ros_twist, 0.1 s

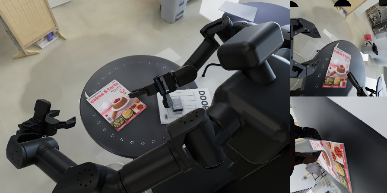R 494 89 29, 64 43 -63, -20 89 41, 36. L 539 444 139, 41 -58 -71, -88 -46 -13, 76. Camera -59 484 981, 43 -38 -82, -66 -75 0

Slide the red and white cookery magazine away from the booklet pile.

right_twist: {linear: {x: -0.013, y: 0.026, z: 0.000}, angular: {x: -0.02, y: -0.03, z: -0.13}}
right_gripper: {position: 0.036}
left_twist: {linear: {x: 0.000, y: 0.000, z: 0.000}, angular: {x: 0.00, y: 0.00, z: 0.00}}
left_gripper: {position: 0.076}
